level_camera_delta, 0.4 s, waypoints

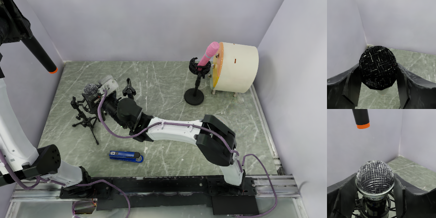R -251 549 408, -75 -23 62, 63 5 78, 52. L -396 320 466, -21 16 96, 98 0 21, 50. Camera 855, 2 85 52, 100 -2 0

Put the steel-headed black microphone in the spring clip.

R510441498502499504459 L500500500500500500457
